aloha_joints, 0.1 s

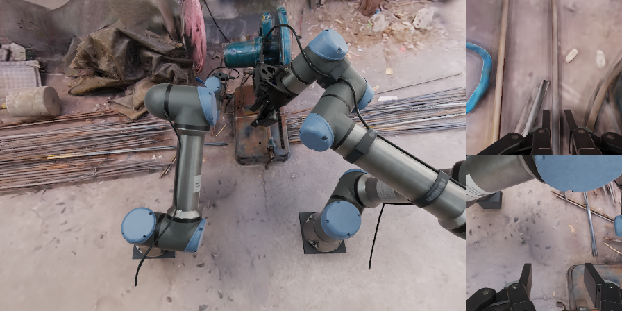R joints -37 -63 -110 -72 108 -34, 281 -47 530, 0 50 -87, 100 -1 0, 52. L joints -99 -146 -88 -6 88 2, 767 64 35, 49 -11 -87, -22 -98 0, 15. Camera -196 35 1200, 46 -2 -89, -3 -100 1
[-1.727, -2.547, -1.544, -0.101, 1.543, 0.041, 0.17, -0.642, -1.105, -1.921, -1.254, 1.877, -0.586, 0.60]

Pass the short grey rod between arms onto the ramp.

[-1.729, -2.552, -1.542, -0.095, 1.544, 0.039, 0.17, -0.642, -1.105, -1.921, -1.254, 1.877, -0.586, 0.37]
